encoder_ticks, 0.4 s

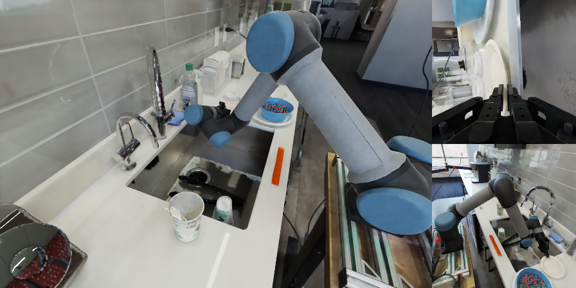R joints -200 -35 98 -177 -152 -207, 595 -308 21, -13 -90 -43, 5 42 -90, 6. Camera 306 551 532, 28 -74 -61, -92 -39 5
-230,1649,3160,38,315,-306,6

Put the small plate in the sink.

-223,1626,3168,63,312,-295,0
